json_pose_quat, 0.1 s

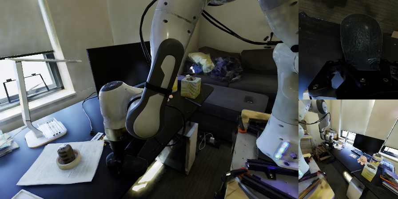R 483 312 6, 1 0 -100, -16 99 0, 69. Camera 154 598 499, 51 -74 -44, -84 -54 -5
{"arm": {"position": [0.483, 0.312, 0.006], "rotation": [0.003, -0.079, 0.997, 0.001], "gripper": 0.069}}

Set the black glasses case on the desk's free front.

{"arm": {"position": [0.478, 0.304, 0.038], "rotation": [-0.003, -0.078, 0.997, -0.004], "gripper": 0.029}}
